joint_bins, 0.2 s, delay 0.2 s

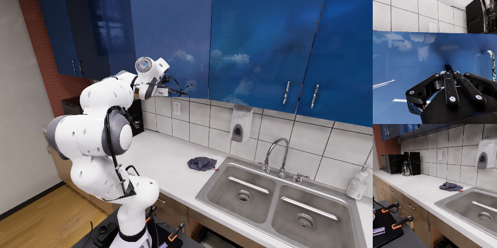R joints 22 -36 1 -133 17 163 -18, 504 218 659, 81 43 -39, -47 88 0, 0. Camera -357 -499 880, 78 48 -41, 53 -85 0

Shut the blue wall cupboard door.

122 133 133 132 125 130 133 1
